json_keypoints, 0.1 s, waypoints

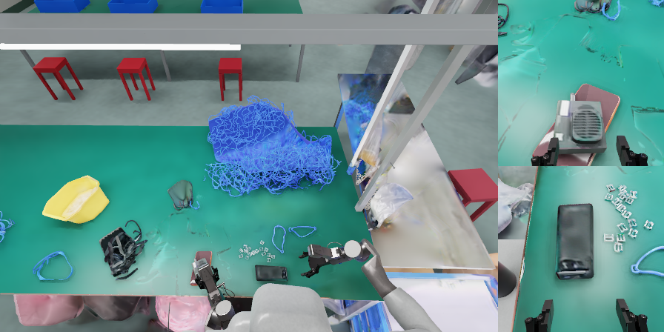R 344 -159 99, -1 70 -71, 100 2 1, 69. L 307 275 86, 74 42 -53, 50 -87 0, 64. Camera -45 72 1249, 64 1 -77, 2 -100 0
{"right": {"points": [344.9, -243.8, 184.5, 299.5, -160.0, 99.0, 388.8, -158.5, 99.7]}, "left": {"points": [218.7, 224.8, 149.5, 328.1, 239.0, 86.3, 286.5, 311.8, 86.3]}}

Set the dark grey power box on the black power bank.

{"right": {"points": [348.2, -269.6, 190.0, 302.7, -186.1, 104.0, 392.9, -185.4, 104.4]}, "left": {"points": [219.2, 224.7, 150.0, 328.5, 239.2, 87.0, 287.1, 311.5, 86.8]}}
